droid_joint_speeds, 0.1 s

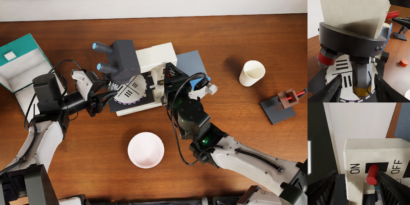R joints 43 84 38 38 29 93, 367 -21 245, 97 24 -11, -11 -3 -99, 58. L joints 10 86 41 4 61 29, 356 158 177, 50 -81 -30, -82 -55 13, 46. Camera 24 44 888, 37 -3 -93, -4 -100 1

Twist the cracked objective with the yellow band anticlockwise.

[-0.02, 0.02, 0.01, 0.01, -0.02, 0.00, 0.37, 0.00, 0.00, -0.02, 0.02, 0.00, 0.00, 0.50]
